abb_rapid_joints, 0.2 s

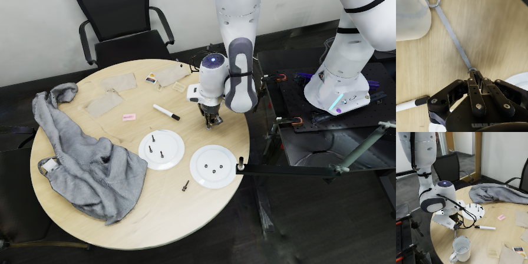R joints -9 47 1 -140 1 188 -40, 401 -61 37, 0 0 -100, -48 88 0, 12. Camera 546 524 925, -9 -53 -85, -99 16 0
MoveAbsJ [-9.3,47.2,0.6,-140.0,1.1,188.2,-39.5], vmax, fine, tool0;
g_MoveTo 11.6;

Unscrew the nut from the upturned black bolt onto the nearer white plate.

MoveAbsJ [-9.3,49.3,0.6,-138.7,1.1,188.9,-39.6], vmax, fine, tool0;
g_MoveTo 0.0;
